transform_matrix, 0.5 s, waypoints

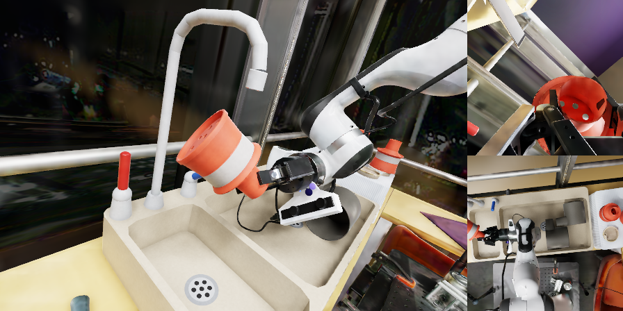R 516 297 266, -5 100 6, -69 -8 72, 46. Camera 313 576 428, 64 -69 -34, -66 -72 23
matrix: -0.723 -0.689 -0.049 0.516 0.007 -0.078 0.997 0.297 -0.691 0.720 0.061 0.266; gripper: 0.046

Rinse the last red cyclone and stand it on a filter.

matrix: -0.037 -0.994 -0.099 0.537 0.245 -0.105 0.964 0.293 -0.969 0.011 0.248 0.265; gripper: 0.006
